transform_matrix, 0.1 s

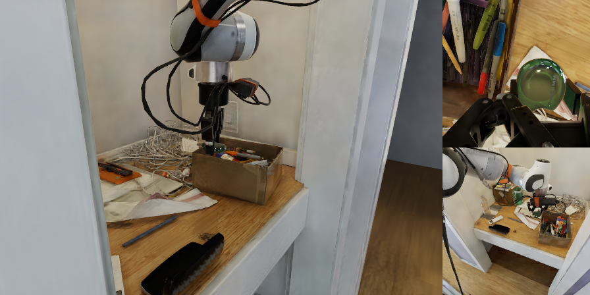R 689 -137 156, 1 3 -100, -44 90 2, 52. Camera 202 413 413, 60 -72 -33, -77 -64 0
matrix: -0.896 -0.445 0.007 0.689 -0.445 0.895 0.026 -0.137 -0.018 0.020 -1.000 0.156; gripper: 0.052

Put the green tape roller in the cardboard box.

matrix: -0.888 -0.459 0.001 0.716 -0.459 0.888 0.004 -0.187 -0.003 0.003 -1.000 0.149; gripper: 0.012
